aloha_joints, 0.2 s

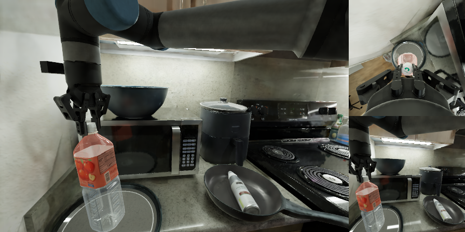R joints -150 -50 43 -83 -90 -14, 588 502 304, 0 0 -100, 70 -71 -1, 28. Camera 178 456 417, 88 -43 -22, -43 -90 3
[-2.609, -0.880, 0.759, -1.449, -1.569, -0.245, 0.33]

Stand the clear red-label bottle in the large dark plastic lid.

[-2.610, -0.879, 0.761, -1.450, -1.568, -0.246, 0.00]
